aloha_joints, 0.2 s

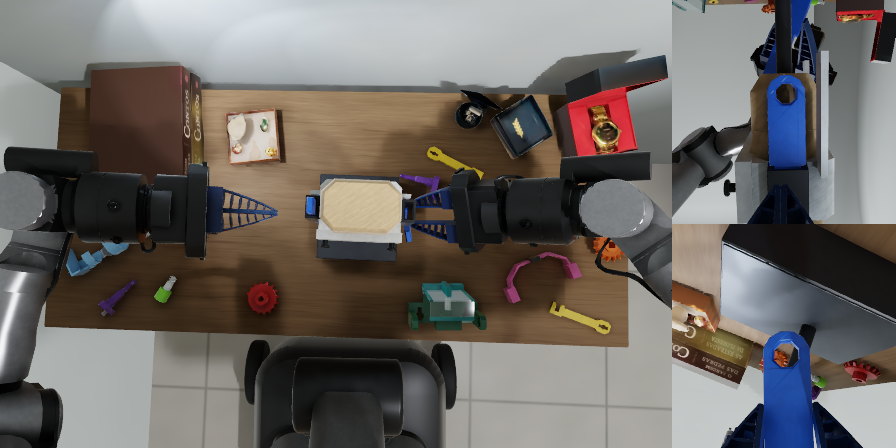R joints -37 -61 50 -87 -122 50 -23, 354 -89 131, 4 81 -58, -91 -22 -36, 25. L joints -21 48 -13 -85 126 79 0, 344 118 250, -1 -97 -26, 100 -1 0, 0. Camera 292 5 858, 6 4 -100, 1 -100 -4
[-0.369, 0.844, -0.218, -1.480, 2.201, 1.387, -0.005, 0.00, -0.652, -1.057, 0.865, -1.520, -2.134, 0.872, -0.397, 0.24]

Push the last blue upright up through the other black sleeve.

[-0.369, 0.844, -0.218, -1.480, 2.201, 1.387, -0.005, 0.00, -0.647, -1.054, 0.879, -1.517, -2.183, 0.869, -0.271, 0.11]
